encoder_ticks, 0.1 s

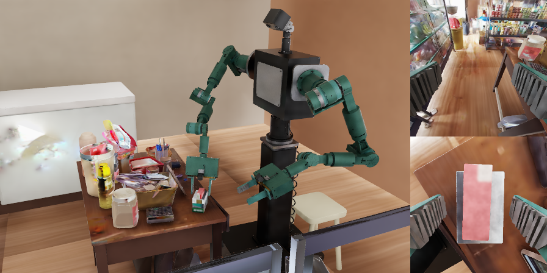R joints -40 108 41 -30 29 57 -4, 412 98 83, 18 30 -94, 86 -51 0, 72. L joints 116 98 -91 -121 26 27 -23, 362 466 248, 94 -1 -35, -1 -100 2, 80. Camera 937 1617 948, -32 -88 -34, -94 34 0
1591,3281,2510,1702,2377,2702,2002,72,3371,3159,1011,668,2343,2351,1787,80

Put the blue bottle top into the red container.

1602,3264,2494,1633,2385,2763,2037,72,3371,3159,1011,668,2343,2351,1787,80
